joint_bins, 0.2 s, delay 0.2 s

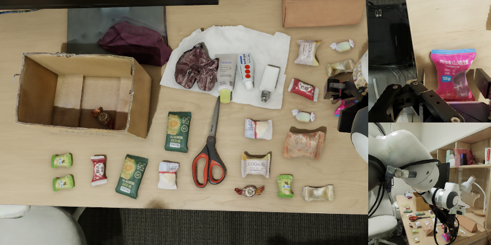R joints -60 59 57 -102 -59 124 38, 623 -126 18, -2 0 -100, 26 96 0, 70. Camera 469 132 868, 19 12 -97, -14 -98 -15

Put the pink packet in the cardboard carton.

128 128 128 128 129 128 127 202
